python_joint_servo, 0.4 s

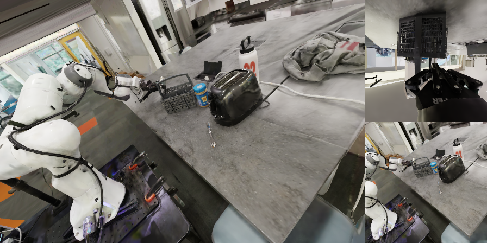R joints 65 65 -19 -64 -49 90 125, 583 379 148, 51 -81 -29, 84 54 -4, 6. Camera 237 -543 532, 29 76 -59, 74 -57 -37
arm.servo_j([1.135, 1.133, -0.330, -1.118, -0.856, 1.578, 2.173])
arm.gripper.move(0.006)

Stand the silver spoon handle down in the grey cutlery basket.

arm.servo_j([1.116, 1.140, -0.318, -1.096, -0.826, 1.598, 2.197])
arm.gripper.move(0.000)
